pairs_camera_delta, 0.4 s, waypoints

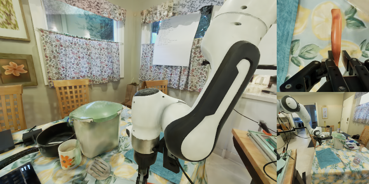R 20 330 398, -1 96 27, -23 26 -94, 18. Camera 481, 4 -96 -27

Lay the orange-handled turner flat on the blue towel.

position x=+83 y=-28 z=+58 rotation rx=+0.2 ry=-2.1 rz=+1.1 grip=-17
